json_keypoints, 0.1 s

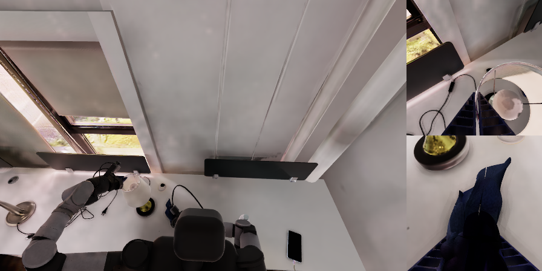R 323 175 24, 38 61 -69, 79 -61 -10, 56. L 421 435 365, 68 -31 -67, -49 -86 -10, 6. Camera -79 -41 1293, 68 3 -73, 5 -100 0
{"right": {"points": [277.2, 101.2, 107.3, 292.5, 197.9, 28.0, 352.8, 151.6, 20.0]}, "left": {"points": [339.9, 472.0, 444.7, 415.0, 423.8, 363.4, 427.8, 446.3, 366.1]}}

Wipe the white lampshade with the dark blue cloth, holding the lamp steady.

{"right": {"points": [277.2, 100.9, 107.4, 308.6, 185.2, 26.1, 336.7, 163.6, 22.3]}, "left": {"points": [338.8, 471.2, 441.8, 415.5, 425.6, 361.0, 425.4, 442.9, 363.1]}}
